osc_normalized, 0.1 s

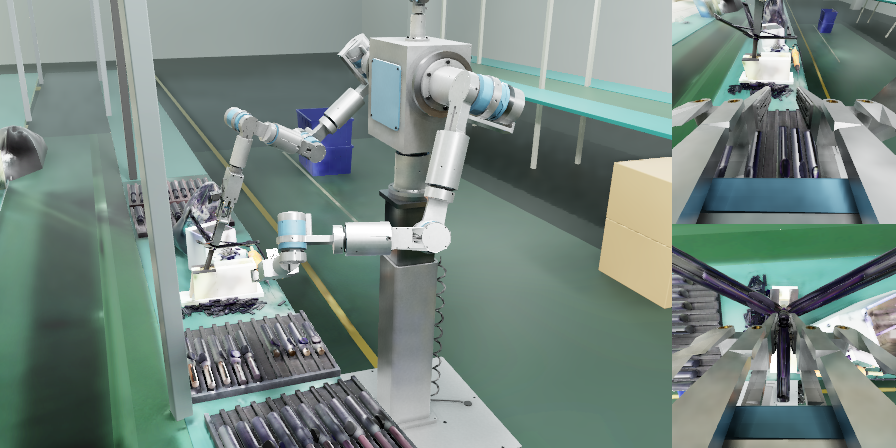R 547 -166 192, 32 0 -95, -1 -100 0, 12. L 463 149 193, -1 -86 -50, -100 1 1, 34. Base. Camera 777 1717 920, -29 -89 -34, -95 31 0

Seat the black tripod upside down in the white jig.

[0.005, 0.001, -0.006, 0.000, 0.000, 0.000, 1.00, 0.000, 0.000, 0.000, 0.000, 0.000, 0.000, 0.22, 0.000, 0.000, 0.000]
